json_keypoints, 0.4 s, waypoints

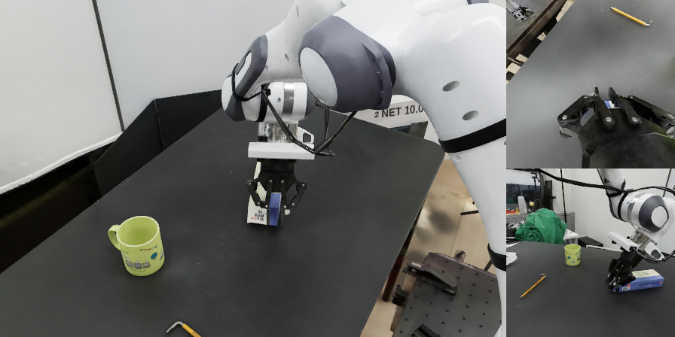R 475 -233 44, -27 47 -84, 88 48 -1, 28. Camera 147 381 751, 42 -66 -63, -85 -53 0
{"arm": {"points": [508.0, -290.1, 144.9, 454.3, -244.6, 44.8, 496.4, -221.7, 44.1]}}

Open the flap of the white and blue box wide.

{"arm": {"points": [508.0, -242.0, 168.9, 434.4, -256.6, 61.7, 506.5, -181.2, 53.0]}}
